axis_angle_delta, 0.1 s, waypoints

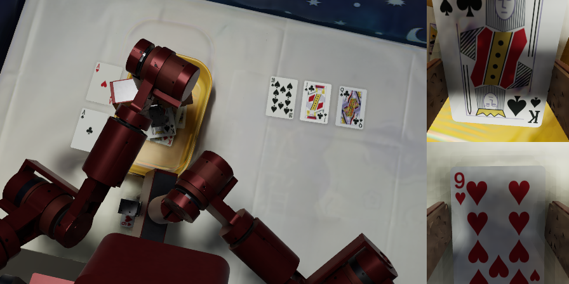R 224 127 28, -2 34 -94, 100 3 -1, 55. L 435 142 39, 0 -1 -100, -37 93 -1, 56. Camera 129 -41 1208, 22 5 -97, 22 -98 0

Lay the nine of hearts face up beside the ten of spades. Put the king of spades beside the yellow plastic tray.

right position: 0.1 0.0 1.6; rotation: 0.45 0.24 -0.86 0.2; gripper: 5.0
left position: 0.1 0.0 1.5; rotation: 0.12 -0.99 -0.01 0.5; gripper: 5.1
